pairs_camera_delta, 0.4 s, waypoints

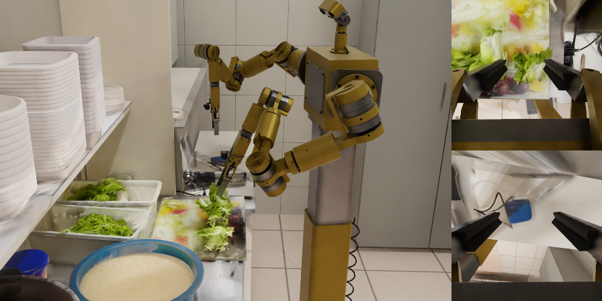R -48 -84 2424, 1 94 34, -10 -33 94, 91. L -23 139 1841, -41 86 31, 1 -34 94, 71. Camera 842, 0 -94 -34

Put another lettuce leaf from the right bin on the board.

R: position x=+0 y=+0 z=+0 | L: position x=-116 y=-66 z=-85 rotation rx=+0.4 ry=-4.9 rz=+10.2 grip=+1
